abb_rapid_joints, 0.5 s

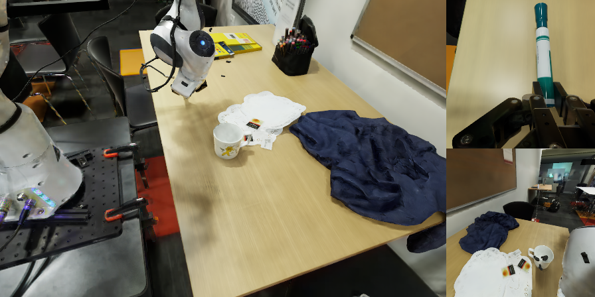R joints -1 30 32 -133 72 162 43, 431 322 50, -2 59 -81, 100 3 0, 19. Camera 264 -463 581, 28 63 -72, 94 -34 6
MoveAbsJ [-1.4,30.4,32.0,-132.7,72.0,162.4,43.2], vmax, fine, tool0;
g_MoveTo 18.6;

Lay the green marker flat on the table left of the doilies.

MoveAbsJ [-0.7,35.3,32.0,-129.7,73.7,165.6,41.1], vmax, fine, tool0;
g_MoveTo 0.0;
